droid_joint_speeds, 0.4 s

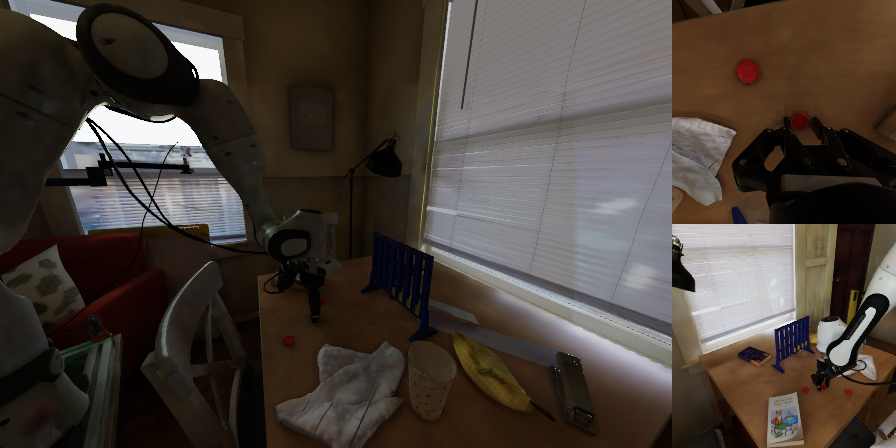R joints -4 31 -3 -127 4 159 23, 538 -66 13, 0 1 -100, 54 84 1, 46. Camera 196 -511 453, 69 69 -24, 71 -71 0

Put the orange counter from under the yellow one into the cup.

[-0.02, 0.00, 0.02, 0.00, -0.03, 0.00, 0.02, 0.48]
